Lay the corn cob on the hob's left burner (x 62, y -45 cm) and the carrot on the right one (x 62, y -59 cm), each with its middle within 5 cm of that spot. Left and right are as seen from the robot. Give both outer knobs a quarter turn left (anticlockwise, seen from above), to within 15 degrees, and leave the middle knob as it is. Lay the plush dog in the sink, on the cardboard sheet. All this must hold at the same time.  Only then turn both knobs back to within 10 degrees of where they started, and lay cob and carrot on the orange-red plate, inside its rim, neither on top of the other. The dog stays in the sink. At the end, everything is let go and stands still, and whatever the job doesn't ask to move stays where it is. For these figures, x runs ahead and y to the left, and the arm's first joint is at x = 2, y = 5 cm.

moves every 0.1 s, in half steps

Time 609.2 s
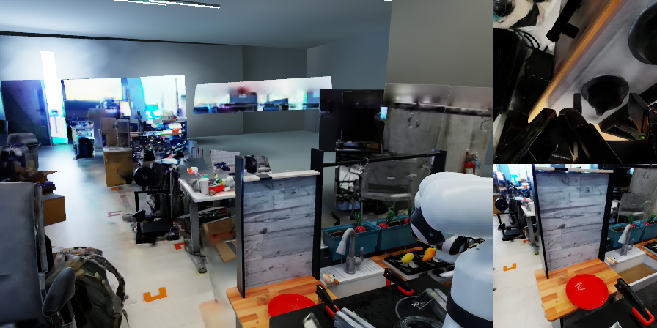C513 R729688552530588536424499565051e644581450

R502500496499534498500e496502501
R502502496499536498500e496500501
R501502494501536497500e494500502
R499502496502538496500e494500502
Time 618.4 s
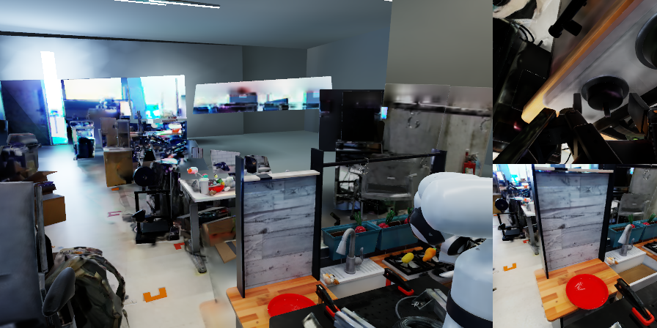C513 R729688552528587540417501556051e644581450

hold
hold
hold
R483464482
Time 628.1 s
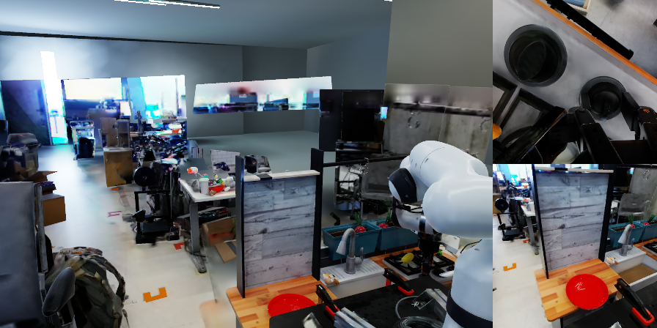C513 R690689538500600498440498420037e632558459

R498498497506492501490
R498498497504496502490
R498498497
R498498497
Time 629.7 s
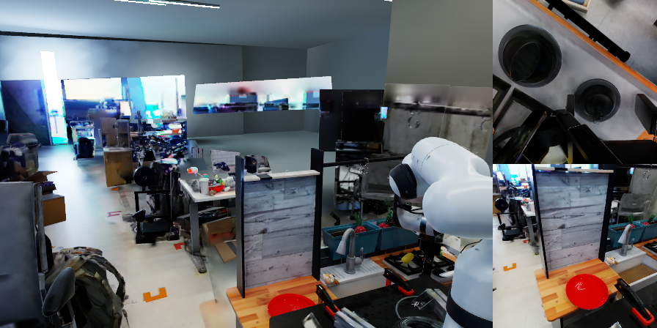C513 R690689536499600500442499418068e632555459

R501498512502500499522
R501500509502500499513
R503502508
R502502506
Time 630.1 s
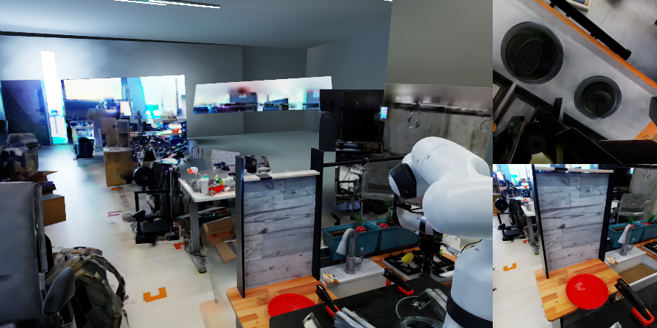C513 R690688537499600500443499418086e632555459

R503502505
R503502505
R503502505
R503504505
R504504502
R503506501
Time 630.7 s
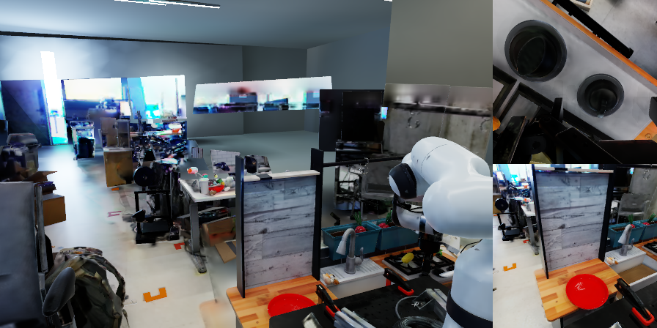C513 R690688538499600501443500418086e632555460

R497460499
R492416498
R460410498505508504500
R426414490510518510500
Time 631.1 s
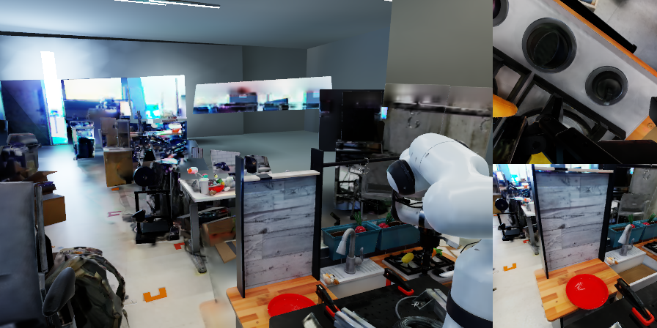C513 R689681541500600503441502419086e630551460

R416436480509520513500
R404464473512522514500
R399484472515526514500
R392496472516528516500
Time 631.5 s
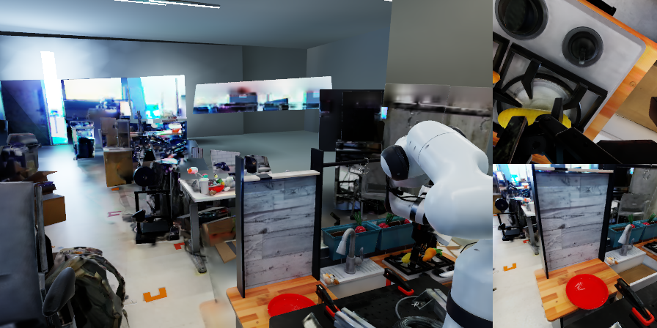C513 R677677541493599510433503426086e625541460

R416494472512520511500
R414490474511520509500
R411484476514522510500
R398484478516524513500
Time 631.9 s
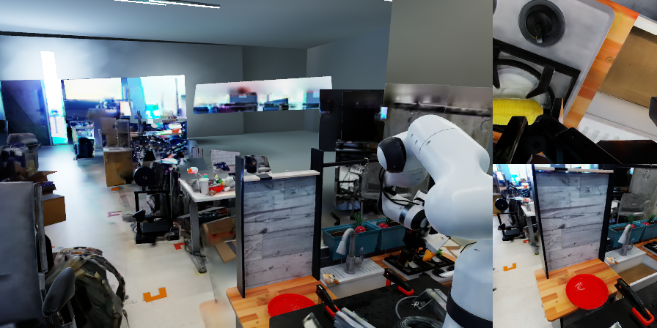C513 R665679540489598518424503435086e622537460

R418482479511516509500
R417480474511516509500
R416478472513516508500
R405478470517520510500
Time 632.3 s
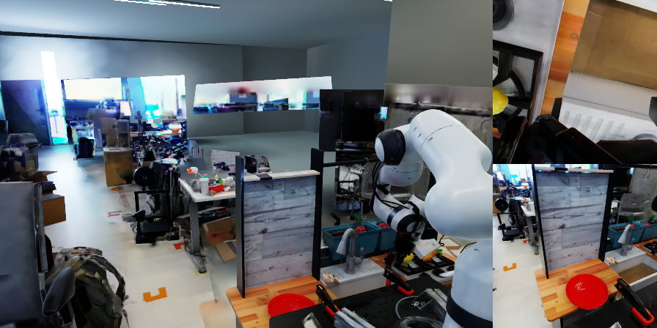C513 R653680539486596525417503444086e620533459

R423478472512514507500
R421474469510512508500
R421470469510512508500
R410470467513512508500
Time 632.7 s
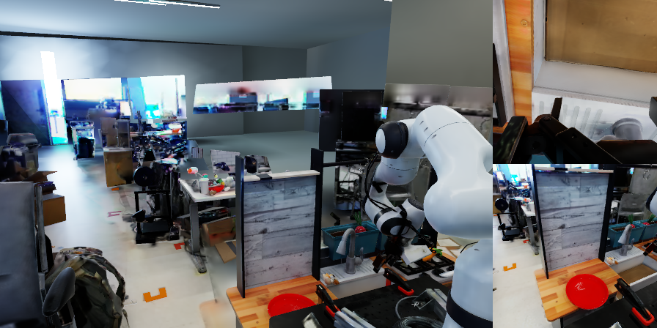C513 R641680536484593533412502452086e620530458

R429470471508508504500
R428470469508508504500
R424468467508510504500
R412468463509510506500
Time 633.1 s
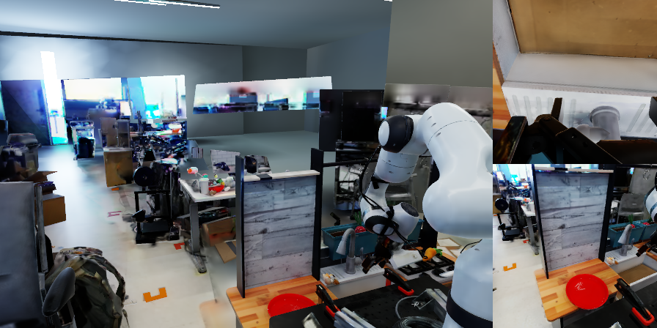C513 R629679534483591539409501459086e621528457

R434470467507506503500
R433468466506506501500
R426468463506508501500
R411468459507508503500
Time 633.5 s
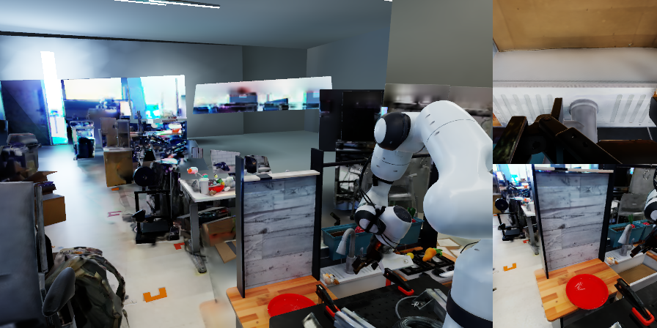C513 R619678531483588544406499466086e616526457

R426470466507504503500
R423468465507504503500e410456474
R425468464508506504500e405456470
R423468461508506504500
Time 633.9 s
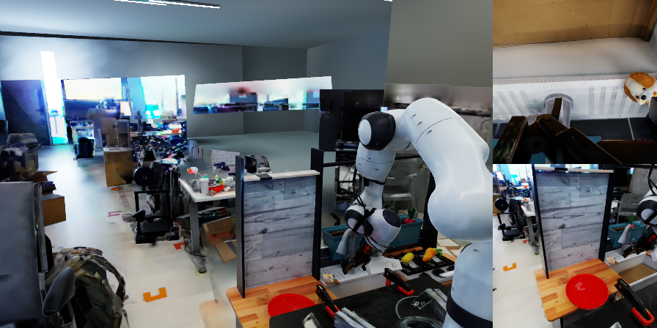C513 R608677528484586548404498471086e604524455

R429470459508504504500
R439478467505504504500
R455484473505502504500e432482471
R467490479504502502500e437488475
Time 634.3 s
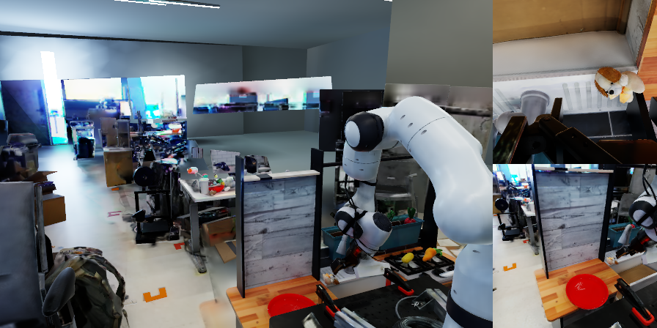C513 R599676526484584552403497474086e594523452

R472494480
R471498479501502502500
R474504479
R482508481499504503500e460504484
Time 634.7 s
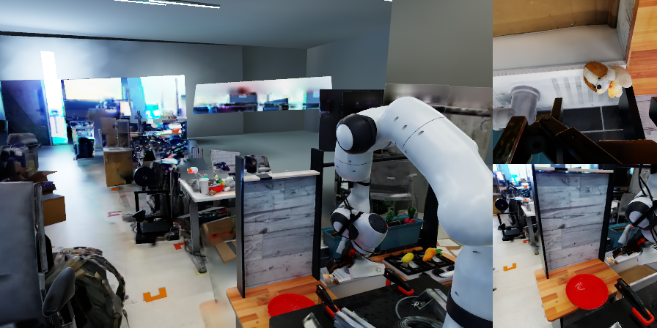C513 R594675526484582554403497475086e587523450

R485510481e458508485
R482510481
R483510478
R488508479
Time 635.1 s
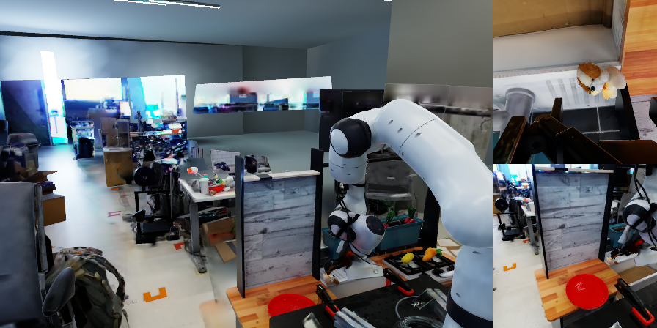C513 R592676526484582555403497476086e583524449

R496504483e482500491
R502504484e486500493
R502504484
R498504482
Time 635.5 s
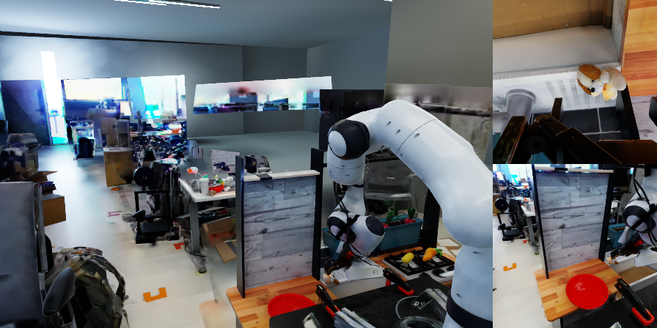C513 R592677526484582555403497477086e581525448

R497502485
R498500489
R499498496
hold
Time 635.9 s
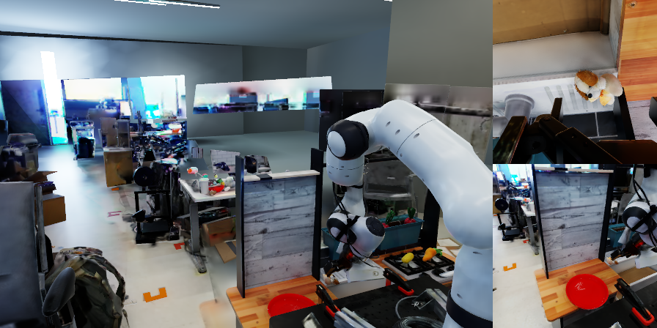C513 R592677524484583554403496477086e581525448

R498496501
R498496501
R498496501
R498496501
R498496501
R498496501
R498496501
R498496501
R495514513
R492532527496498501500
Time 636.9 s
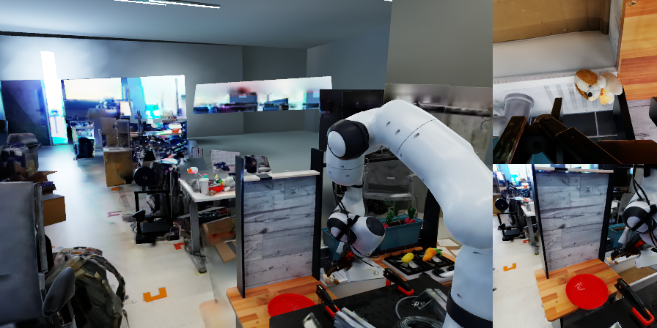C513 R592677525483583554403496476086e581525448

R489546534
R491560537e500568522
R498568533e496576522
R502570528495502496500
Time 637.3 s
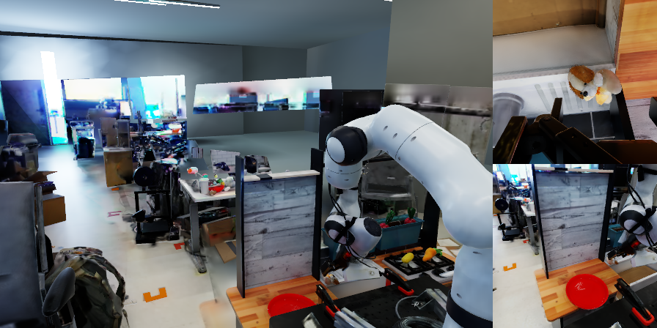C513 R589681529481582553404494474086e581530449

R504568527494502495500
R504560524496502493500
R506554523497504495500e496562512
R507542517497504495500
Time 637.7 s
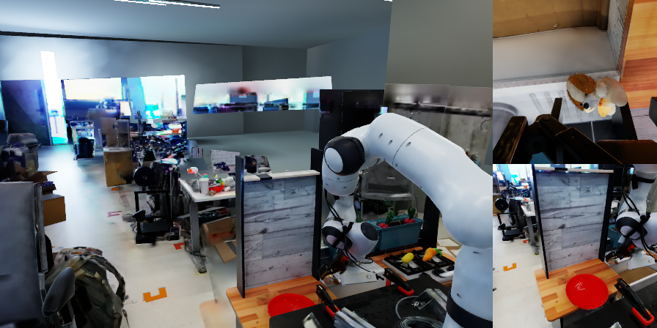C513 R588686532480583553404493474086e580536451

R509540513497504495500
R509538513497504492500
R512538514497504492500
R510540515497502492500
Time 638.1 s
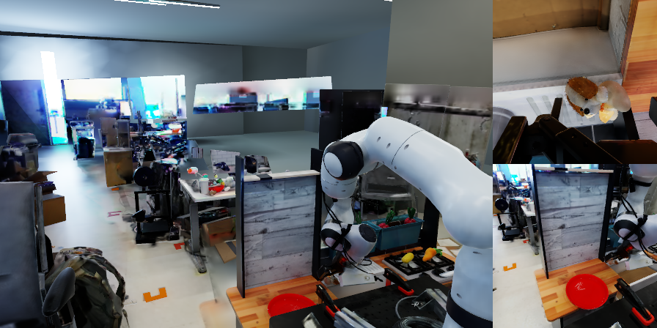C513 R587688533480583553404493474086e580539451

R511538512497502495500
R513534508497502495500
R513528505497504495500e498532504
R514524503497504495500e497528502
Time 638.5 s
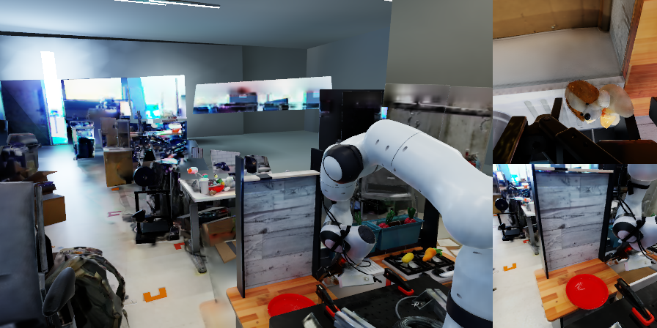C513 R587690534480583552404493474086e579541451

R514522503498504494500
R512522504498502494500
R510520500498502494500
R506516501
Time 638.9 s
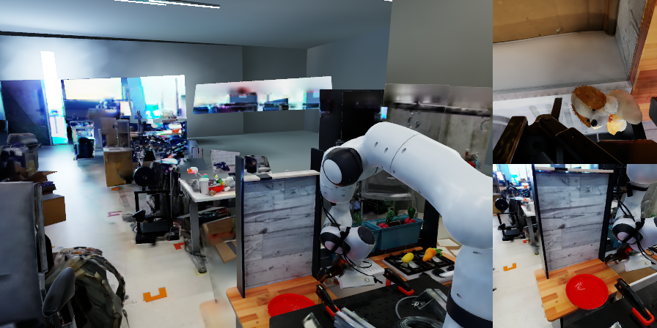C513 R588692534482584552403495475086e579543452

R503508501
hold
hold
R500496500
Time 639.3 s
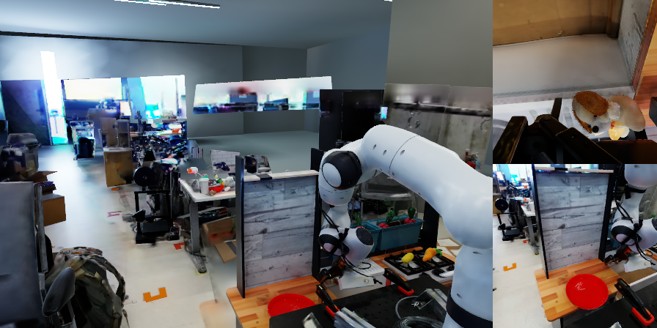C513 R589693535483584551403496475086e579545452

R500496500
hold
hold
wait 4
R501498497500500500460
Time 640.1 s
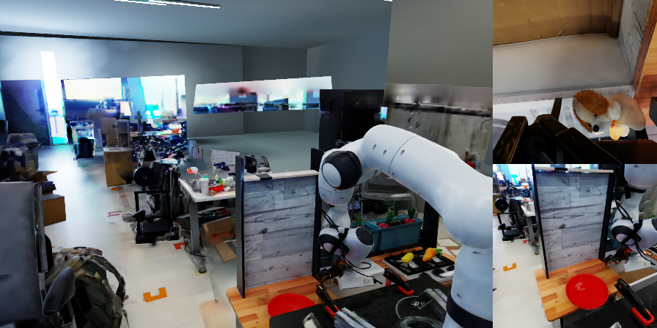C513 R589693535483584552403496475084e579545451

R501498497500500500460
R501498497500500500460
R501498497500500500460
R501498497500500500460
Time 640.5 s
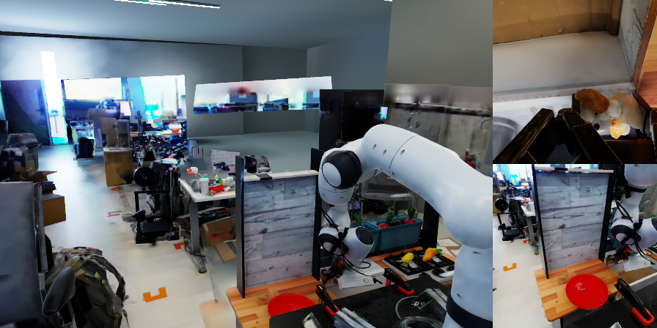C513 R589692535483584552403496476053e579544451

R499502496500498500460
R499502496500498500460
R498502497500498500460
R498502497500498500460
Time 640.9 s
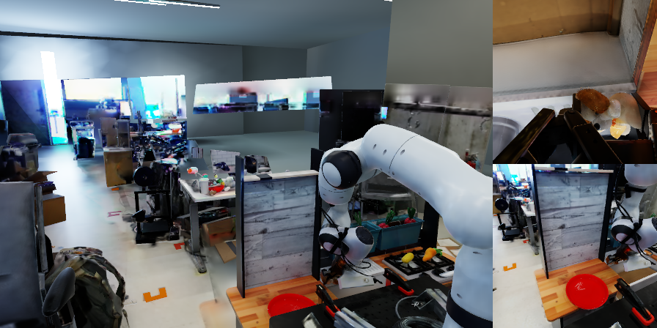C513 R589692535484584552403496476053e579544451

R498502497
R498502497
R498502497
R498502497
R498502497
R498502497
R498502497
R498502497
R498502497
R498502497
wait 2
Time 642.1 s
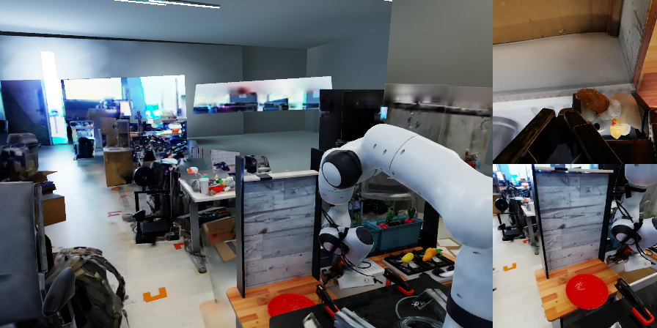C513 R589692535483584552403496475053e579544451

R503476483
R509450470
R536444464494500502490
R558438468493500504490
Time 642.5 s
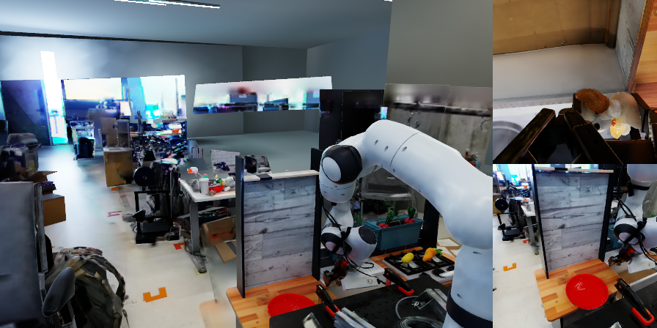C513 R591691529484585549403496475052e579540451

R561442483495498506490
R571468498491500508490
R577494506490500510490
R579516514485500510490
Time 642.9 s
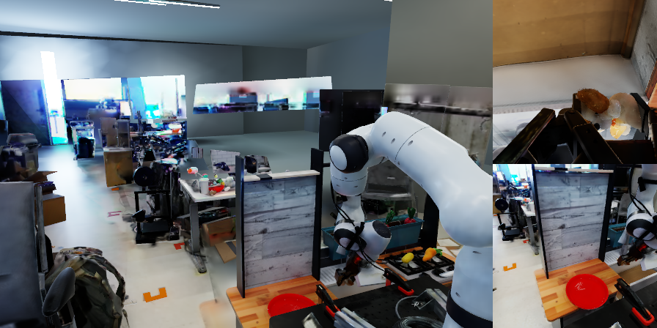C513 R602688525482588544404494472052e585535453

R557514517490502510490
R561524522491502508490e546524522
R563534525490502507490e541540521
R571546527487500506490
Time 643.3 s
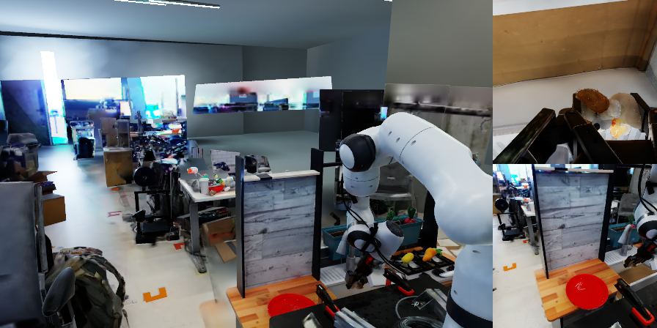C513 R610692524478590538405489472052e593536456

R559540530491502504490
R554554536494502502490
R546562539
R540568541496502501490
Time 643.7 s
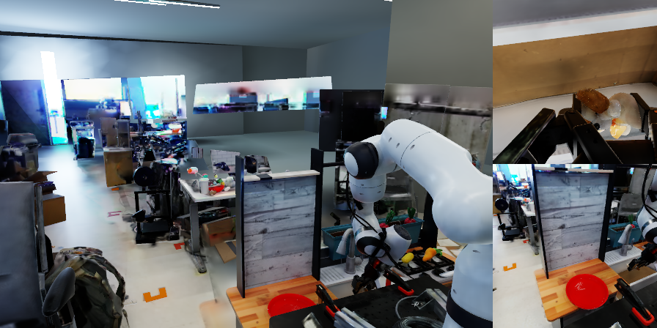C513 R617699524476591534405486472052e597542458

R533556538
R526552538
R520544540
R517540539
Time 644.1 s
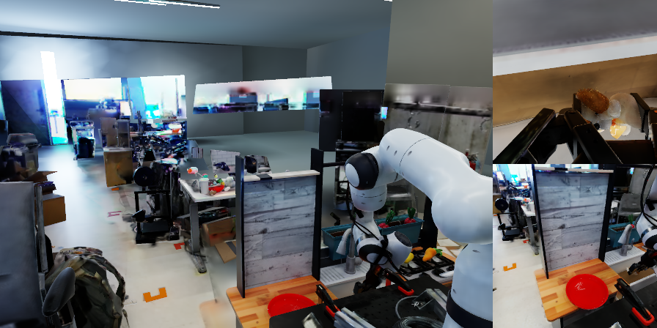C513 R619706524476591532405485471052e599549459

R514534539
R516530538
R518526536
R518524536
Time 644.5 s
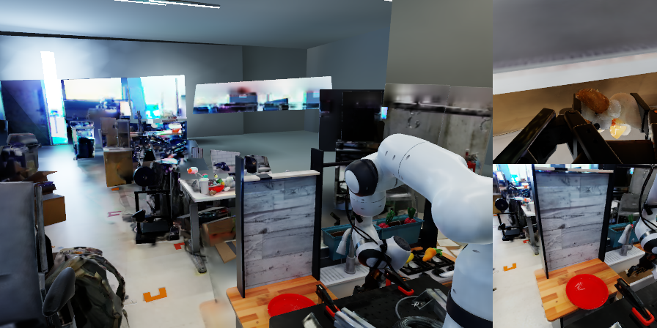C513 R618710524476592532405485471052e599554459

R518524536
R516522535
R516516535
R515510533
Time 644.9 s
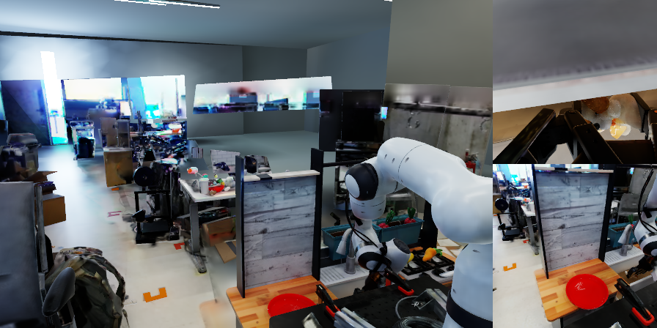C513 R619713524476592532405485471052e599556459

R515506533
R515502533
R515502533
R517502532
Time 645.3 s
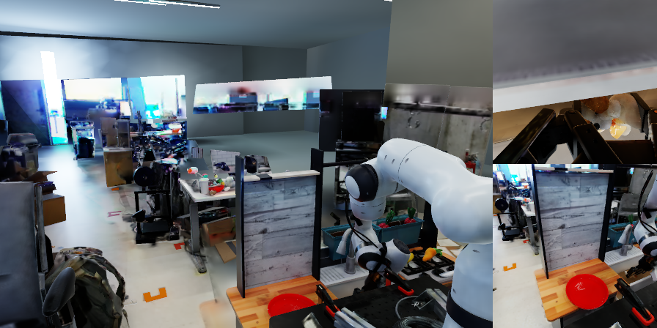C513 R619713526476591533405485472052e599557459

R516502528
R512504518
R507504510
hold
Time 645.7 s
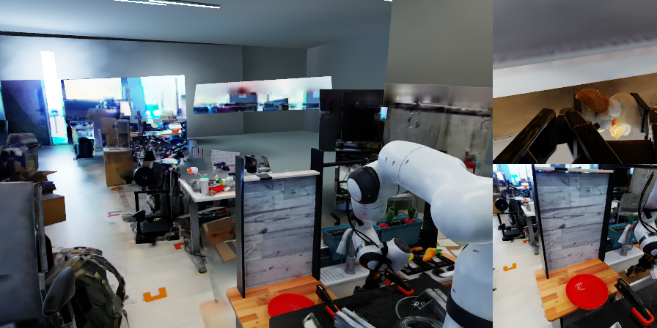C513 R621713529476591534405485473052e601559459

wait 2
R499496496
R499496496
R499496496
R499496496
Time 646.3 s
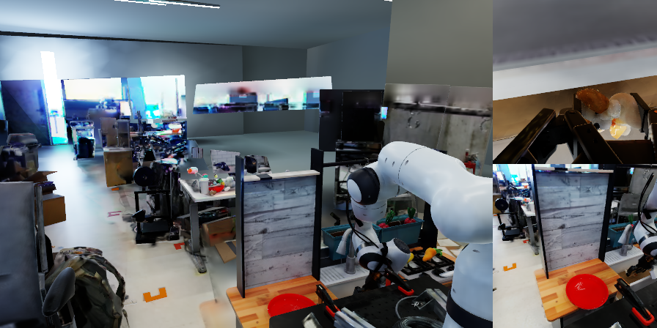C513 R621714529476591534405485473052e601560459

R498496497
R498496497
R498496497
R501496497
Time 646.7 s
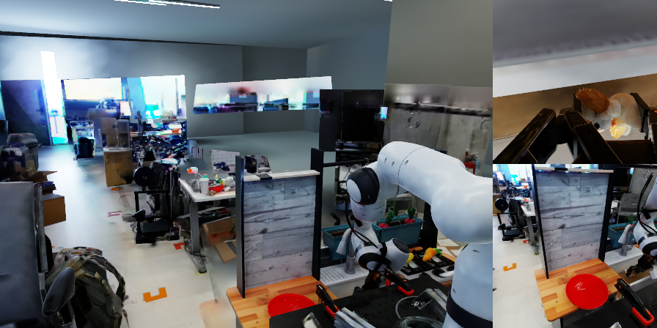C513 R620714529477591533405486473052e600560459

R501496497500500500527
R501496497500500500528
R501496497500500500527
R500496500501500502520
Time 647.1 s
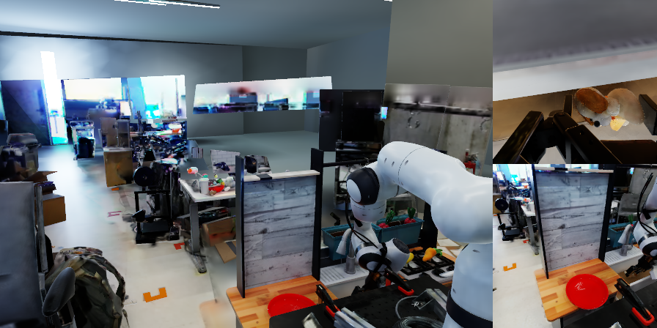C513 R621714529477591533405486473072e600560459

R500496500501500502511
R500496500
R498496501
R498496501
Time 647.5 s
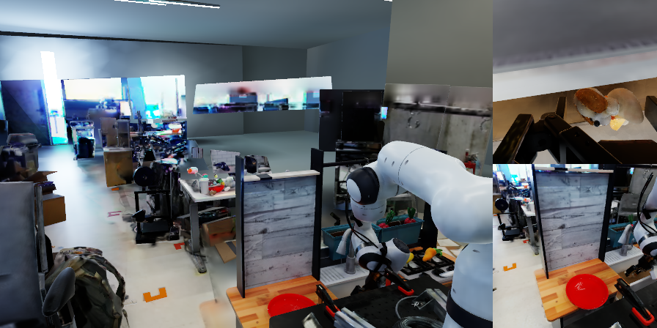C513 R621714528477591533405486473079e600559459

hold
hold
hold
hold
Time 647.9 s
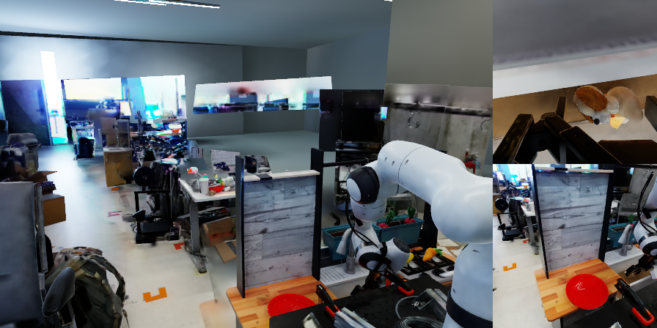C513 R621713528477591534405486473079e600559459

hold
R506454491
R511408480
R531370479500498500500
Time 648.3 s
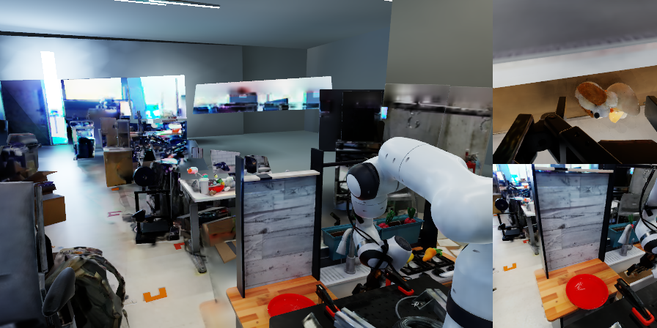C513 R622709528478591534405487473079e600554459

R546346479497494499500
R572354485494482495500
R594374489488470489500
R596408492485470488500
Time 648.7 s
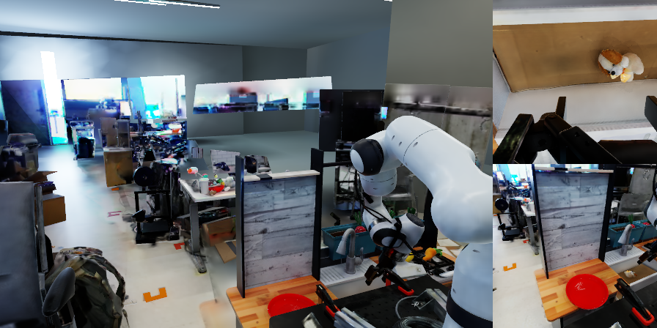C513 R635688528479593531407491463079e602537459

R591436499483474490500
R583456501484476491500
R557476502488484493500
R560482510490484492500
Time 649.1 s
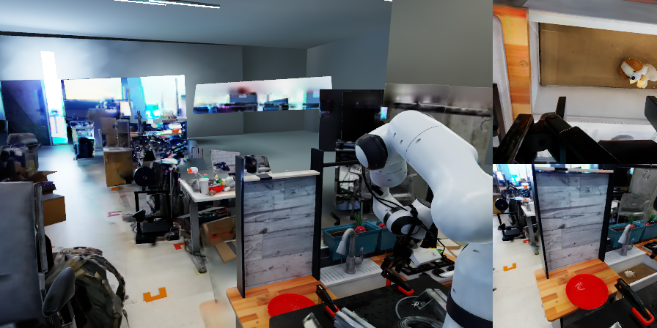C513 R648680528481595523412494453079e605532458

R566484518489480491500
R581482527488478489500
R565488528492484491500
R573498530490480490500
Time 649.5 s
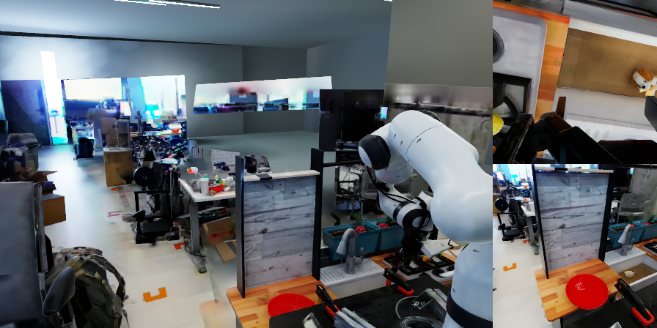C513 R657675529483597518417496445079e607532458

R579508531488476486500
R585512532487472485500
R592518536486468483500
R595522537485468481500
